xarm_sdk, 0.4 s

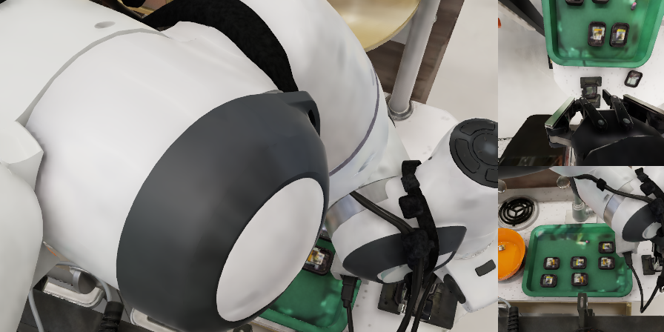R 537 -271 35, 2 0 -100, 100 9 2, 45. Camera 153 -209 954, 44 18 -88, 38 -93 0
arm.set_servo_cartesian([537.4, -270.6, 35.4, 179.1, 0.1, 95.1])
arm.set_gripper_position(436)

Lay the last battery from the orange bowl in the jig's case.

arm.set_servo_cartesian([536.4, -137.3, 73.0, 180.2, 3.8, 120.9])
arm.set_gripper_position(626)
